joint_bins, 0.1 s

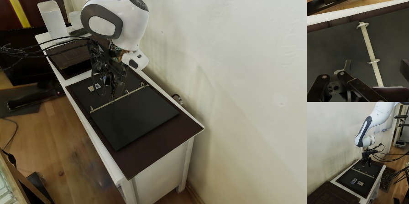R joints 15 43 -27 -118 42 129 -18, 465 -59 81, -28 28 -92, 43 89 14, 80. Camera 182 -589 570, 50 52 -69, 70 -72 -3

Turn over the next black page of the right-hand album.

133 128 129 129 126 128 139 230
